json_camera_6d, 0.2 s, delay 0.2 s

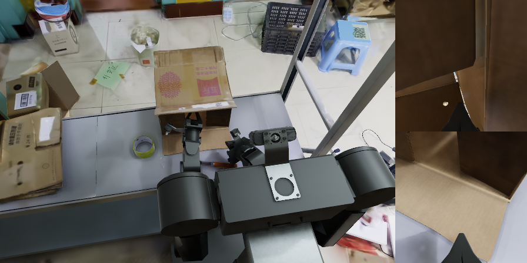R 120 49 1200, -49 -32 81, 82 -49 30, 0. L -13 -86 1145, 7 -94 32, 14 -31 -94, 0. Camera 1113, 0 -52 -86
{"right": {"position": [0.120, 0.049, 1.200], "rotation": [-0.297, -0.811, -0.505, 0.818, -0.489, 0.303], "gripper": 0.000}, "left": {"position": [-0.013, -0.086, 1.145], "rotation": [-0.988, -0.112, -0.110, 0.139, -0.308, -0.941], "gripper": 0.000}}

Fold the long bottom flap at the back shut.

{"right": {"position": [0.124, 0.074, 1.215], "rotation": [-0.335, -0.820, -0.465, 0.813, -0.501, 0.298], "gripper": 0.000}, "left": {"position": [-0.015, -0.097, 1.150], "rotation": [-0.984, -0.130, -0.121, 0.156, -0.309, -0.938], "gripper": 0.000}}
